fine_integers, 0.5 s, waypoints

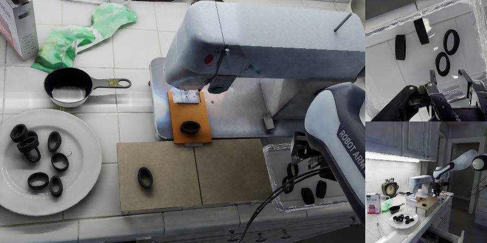R 669 -263 55, 0 0 -100, 29 96 0, 36. Camera 457 198 709, 41 -27 -87, -12 -96 25
66891,-26259,5462,-4530,-31045,-44,3603

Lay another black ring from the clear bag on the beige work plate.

66632,-26144,1516,-3747,-31162,-35,3655
